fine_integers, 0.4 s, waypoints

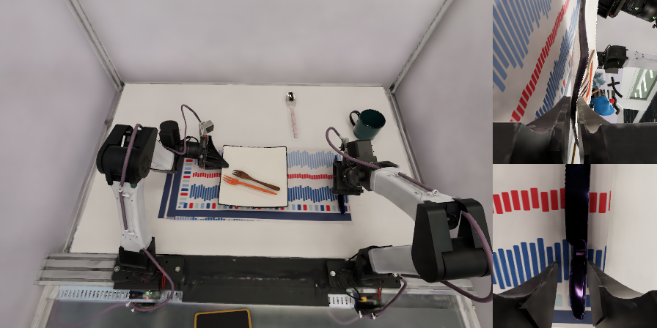R 258 -274 20, 40 2 -92, -2 -100 -3, 29. L 328 103 58, -2 -98 -18, -9 -18 98, 5. Camera -124 16 842, 50 2 -87, 2 -100 -1
25757,-27413,2037,-30467,361,-6354,2899,32762,10286,5804,17480,-923,511,482

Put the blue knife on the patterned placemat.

23747,-28118,6435,-31087,284,-5074,3042,28848,10651,2895,18519,227,-1752,0
